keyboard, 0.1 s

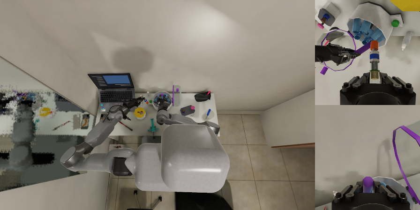R 22 1113 523, -1 55 83, 94 29 -17, 24. L -143 1040 466, 63 43 64, -77 42 47, 24. Camera 1296, -2 93 36, 100 2 0

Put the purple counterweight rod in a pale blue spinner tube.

R> f2 w1 x24 L> x24
